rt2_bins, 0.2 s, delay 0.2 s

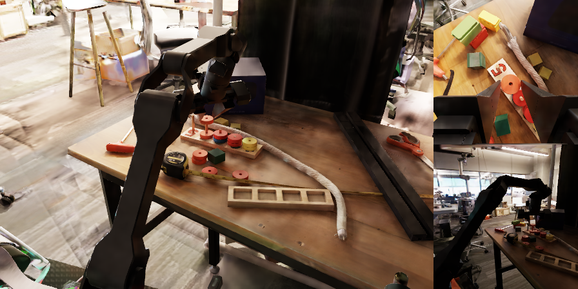R 512 111 74, 28 38 -88, 78 -62 -1, 33. Camera -299 -334 519, 77 40 -50, 46 -89 0

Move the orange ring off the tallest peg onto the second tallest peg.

0 129 128 128 128 128 128 177
